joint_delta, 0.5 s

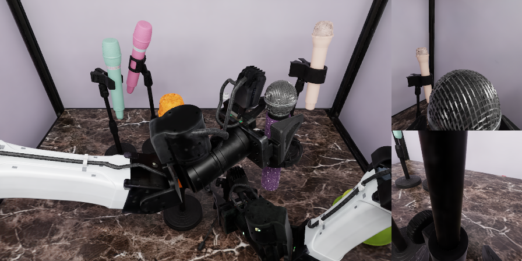R joints 74 101 26 58 45 10, 238 -84 107, 89 40 -21, 41 -91 2, 55. L joints -78 109 87 35 -22 2, 192 -152 387, 57 -80 20, -82 -57 7, 70. Camera -171 -21 648, 77 2 -64, 2 -100 -1

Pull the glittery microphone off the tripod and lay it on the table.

R502504512491503503445 L502506500493510497430
